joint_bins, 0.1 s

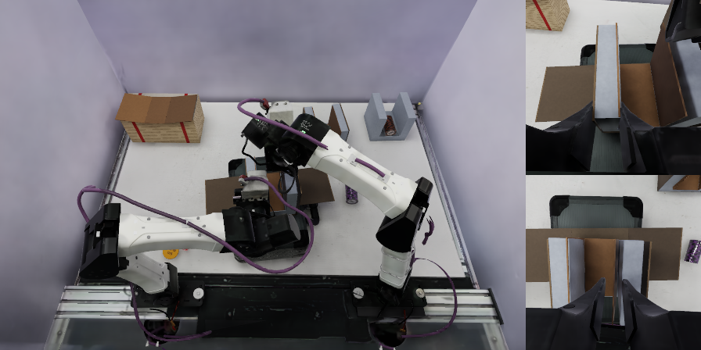R joints 57 106 118 -76 32 43, 273 -6 272, 64 4 -76, 10 -99 3, 21. L joints -80 80 61 -47 -74 -67, 204 63 215, 96 7 -26, 7 -100 1, 27. Camera -203 21 949, 54 2 -84, 0 -100 -2

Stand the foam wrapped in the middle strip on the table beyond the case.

128 118 112 140 130 127 115 128 128 128 128 128 128 57
